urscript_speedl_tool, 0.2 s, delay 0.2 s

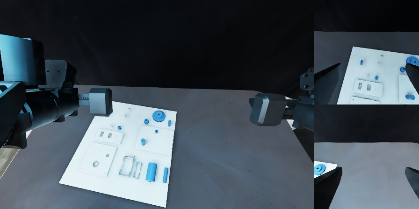R 288 256 198, -2 62 79, 100 3 0, 86. L -190 289 231, 2 69 73, 100 0 -2, 86. Camera 557, 2 81 59, 100 -2 0

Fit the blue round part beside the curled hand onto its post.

speedl(in_tool([0.000, 0.000, 0.000, 0.00, 0.00, 0.00]), a=5) # right
rq_move(0) # right
speedl(in_tool([-0.099, 0.204, 0.296, -0.12, -0.51, 0.18]), a=5) # left
rq_move(0) # left
